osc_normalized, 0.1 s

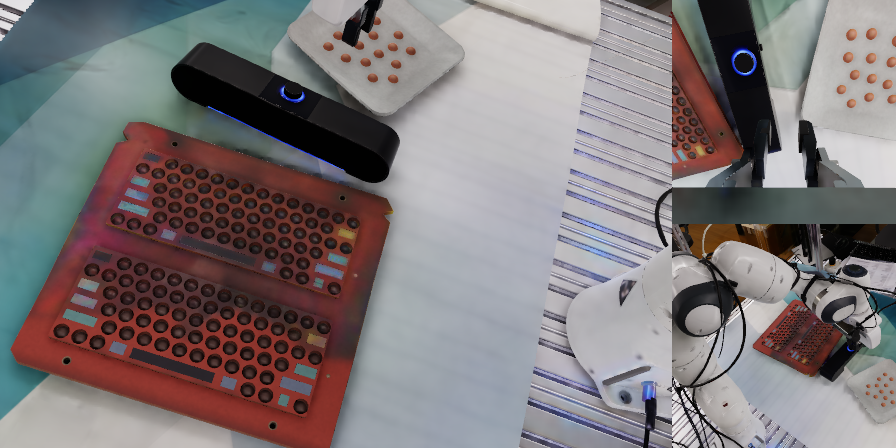R 449 -174 171, -1 2 -100, -26 -96 -2, 24. Camera 385 415 733, 1 -50 -87, -93 -31 18

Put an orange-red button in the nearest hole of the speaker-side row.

[-0.020, -0.068, -0.059, 0.001, -0.008, -0.029, 0.44]
